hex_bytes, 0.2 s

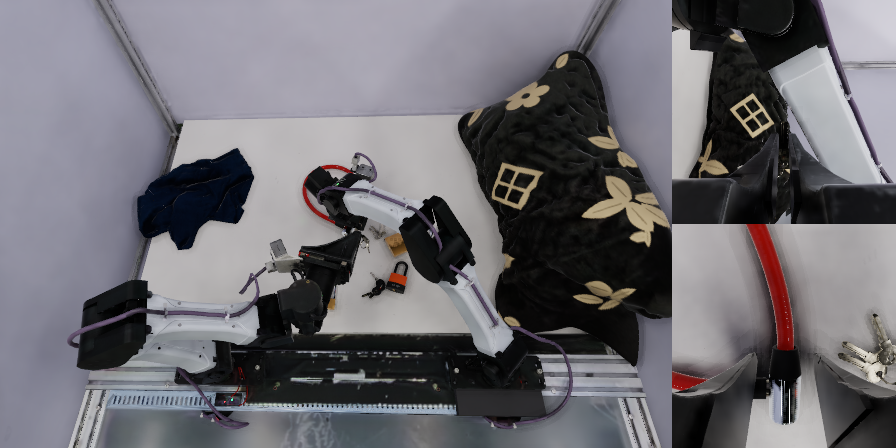R 8 943 558, 25 83 50, 91 -2 -41, 48. L 4 704 372, 28 2 96, 2 -100 1, 8. Camera 965, -4 87 50, 100 4 0

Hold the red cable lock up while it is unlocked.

8008008008007FB7F7EDE800800800800800800FFF
